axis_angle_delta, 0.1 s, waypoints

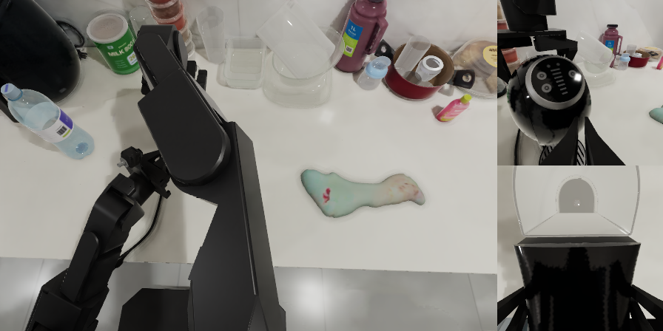R 629 -1 194, -2 2 -100, 1 -100 -2, 95. L 479 -8 212, 85 -51 -14, -51 -86 0, 6. Camera 212 -191 761, 39 3 -92, 3 -100 -2

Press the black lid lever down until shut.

right position: -0.2 -0.6 -0.9; rotation: -0.68 0.55 -0.49 1.4; gripper: 5.4
left position: 0.8 0.8 -2.3; rotation: 0.48 0.84 0.26 2.3; gripper: 0.7
